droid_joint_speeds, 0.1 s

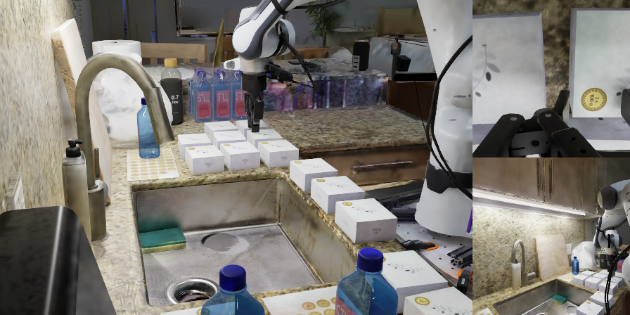R joints -47 22 -22 -116 12 136 -63, 228 -550 59, 0 1 -100, 20 98 1, 41. Camera 875 772 459, -39 -87 -32, -91 41 0

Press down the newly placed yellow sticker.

[-0.01, 0.01, 0.00, 0.06, 0.01, -0.05, 0.00, 0.53]
